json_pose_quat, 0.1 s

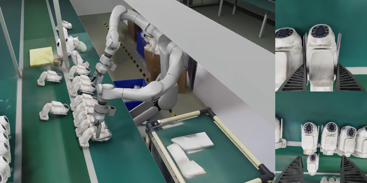R 282 -114 239, 50 4 -87, -9 100 0, 104. L 361 235 86, 25 0 -97, 1 100 0, 80. Base. Camera 525 1499 1268, -28 -78 -56, -94 34 0
{"right": {"position": [0.282, -0.114, 0.239], "rotation": [0.257, -0.044, 0.965, 0.010], "gripper": 0.104}, "left": {"position": [0.361, 0.235, 0.086], "rotation": [0.128, 0.005, 0.992, 0.000], "gripper": 0.080}, "base": [0.000, 0.000, 0.000]}

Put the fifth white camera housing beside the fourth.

{"right": {"rotation": [0.258, -0.044, 0.965, 0.010], "gripper": 0.105}, "left": {"gripper": 0.044}}
